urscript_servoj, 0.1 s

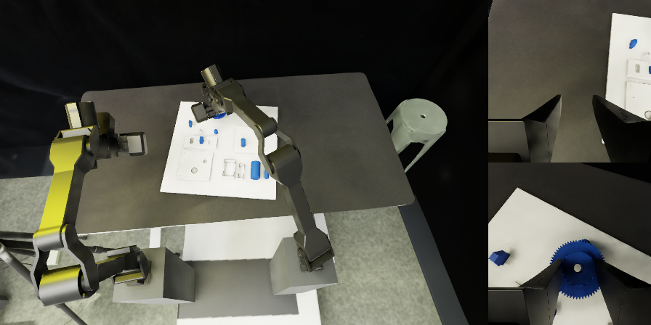R joints 27 135 117 -39 3 4, 532 3 68, 51 19 -84, 36 -93 0, 29. L joints 6 73 65 -47 3 5, 330 277 182, 57 0 -82, 1 -100 0, 32. Camera -115 -49 865, 47 -3 -88, -8 -100 0
servoj([0.4653, 2.3570, 2.0412, -0.6772, 0.0565, 0.0733]) # right
rq_move(169) # right
servoj([0.1071, 1.2810, 1.1338, -0.8238, 0.0598, 0.0854]) # left
rq_move(160) # left

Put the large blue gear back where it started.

servoj([0.4422, 2.3269, 1.9934, -0.6608, 0.0520, 0.0667]) # right
rq_move(197) # right
rq_move(161) # left
